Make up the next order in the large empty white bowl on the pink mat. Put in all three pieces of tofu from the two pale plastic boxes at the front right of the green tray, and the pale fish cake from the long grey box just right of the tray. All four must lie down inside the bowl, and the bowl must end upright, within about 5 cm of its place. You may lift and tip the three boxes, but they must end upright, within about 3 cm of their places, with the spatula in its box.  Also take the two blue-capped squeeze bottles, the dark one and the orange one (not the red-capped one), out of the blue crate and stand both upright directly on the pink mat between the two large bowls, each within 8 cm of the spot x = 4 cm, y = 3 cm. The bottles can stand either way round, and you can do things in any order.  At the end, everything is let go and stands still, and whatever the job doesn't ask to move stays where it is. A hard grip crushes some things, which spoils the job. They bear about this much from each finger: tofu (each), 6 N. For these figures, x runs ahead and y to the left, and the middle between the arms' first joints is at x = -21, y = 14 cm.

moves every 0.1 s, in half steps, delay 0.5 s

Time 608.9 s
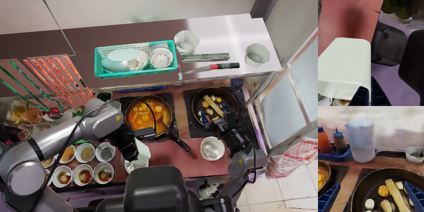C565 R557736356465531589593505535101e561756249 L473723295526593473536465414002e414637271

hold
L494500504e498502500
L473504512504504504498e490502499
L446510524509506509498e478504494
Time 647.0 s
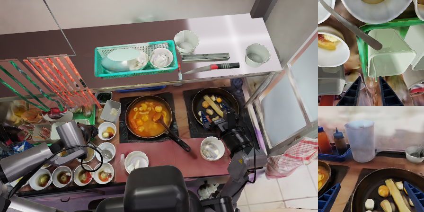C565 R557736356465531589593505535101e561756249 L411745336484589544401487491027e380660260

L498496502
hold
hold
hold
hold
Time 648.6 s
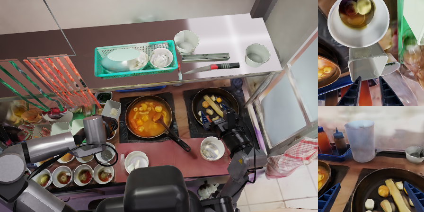C565 R557736356465531589593505535101e561756249 L436744349491584554405477519027e393658276

L500504498
L500504498
hold
hold
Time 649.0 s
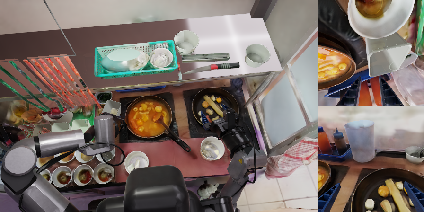C565 R557736356465531589593505535101e561756249 L444745351493583555406476525027e398659281

hold
L500512506
L499522510500502500500
L495526512500504500500
L495522512
L495520510
L497518510
L497516508500502500500
L498514506
L496512506
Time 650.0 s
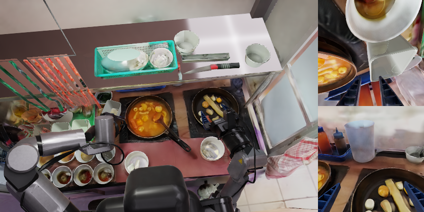C565 R557736356465531589593505535101e561756249 L444749353494583555407476527027e398661283

L497512508
L497512508
L498510506
L498508506
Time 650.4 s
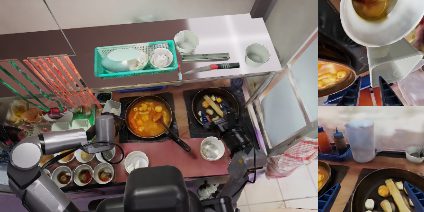C565 R557736356465531589593505535101e561756249 L443753355495583555407476528027e398663284

L498508506
L498508504
L498508504
L498506504
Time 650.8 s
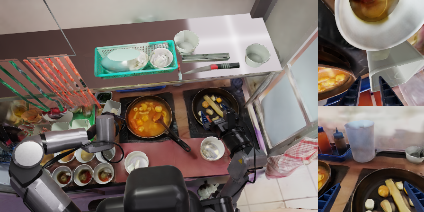C565 R557736356465531589593505535101e561756249 L443755356495583555407476528027e399664285

L498506504
L498506504
L498508504
L498508504
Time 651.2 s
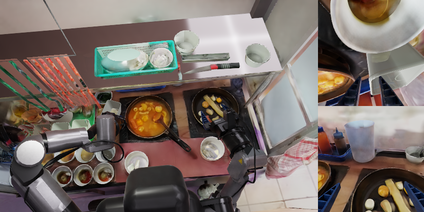C565 R557736356465531589593505535101e561756249 L443757357495583555407476528027e399665286

L498506504
L498506504
L498506506
L498506504
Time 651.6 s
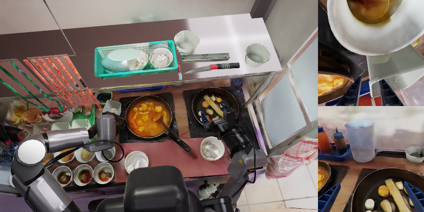C565 R557736356465531589593505535101e561756249 L443758357495583555407476528027e399666286

L498504502
hold
hold
hold
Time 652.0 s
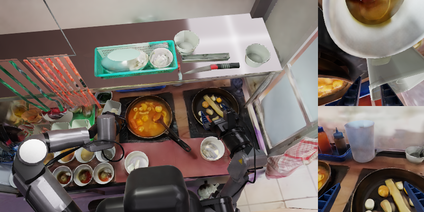C565 R557736356465531589593505535101e561756249 L443759358495583555407476528027e399667287

L498500502500500500493
L498500502500500500493
L498500500500500500486
L500500500500500500487
L500500500500500500490
L500500500500500500493
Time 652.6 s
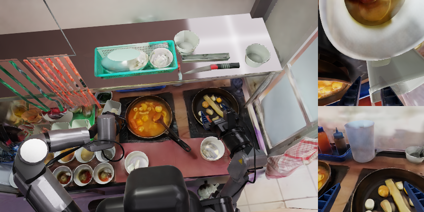C565 R557736356465531589593505535101e561756249 L443760358495583555407476528026e400667287

hold
hold
hold
hold
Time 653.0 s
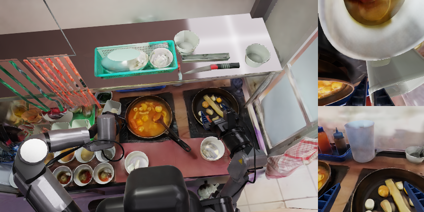C565 R557736356465531589593505535101e561756249 L443760358495583555407476528007e400667287

L504488498
L508478499
L514470499
L514468499
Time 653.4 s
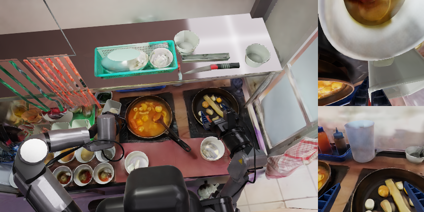C565 R557736356465531589593505535101e561756249 L443760358495583555407476528003e400667287

L512468499
L512468499
L512468499
L512472501
L510472501
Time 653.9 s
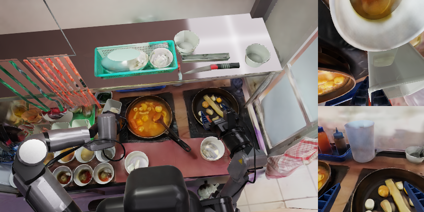C565 R557736356465531589593505535101e561756249 L444756358495583555407476528003e400665287

L510470499
L510466501
L510468501
L510468501
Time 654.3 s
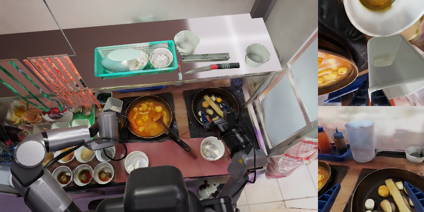C565 R557736356465531589593505535101e561756249 L446751357495583555407476528003e401662286

L508466501
L508464501
L508470503
L504484502
